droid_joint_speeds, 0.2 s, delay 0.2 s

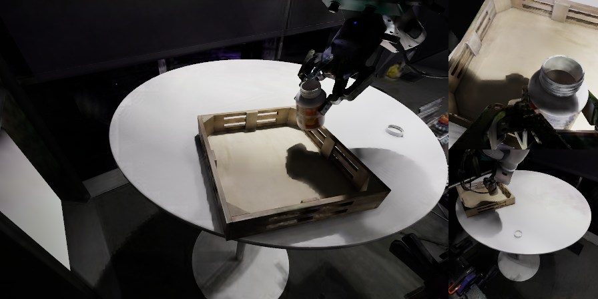R joints 29 25 -27 -120 63 119 51, 556 164 123, -2 63 -77, 100 0 -3, 56. Camera 320 521 324, 65 -42 -64, -53 -85 2

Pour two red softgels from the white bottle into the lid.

[0.10, -0.16, -0.16, -0.16, -0.47, 0.18, 0.33, 0.82]
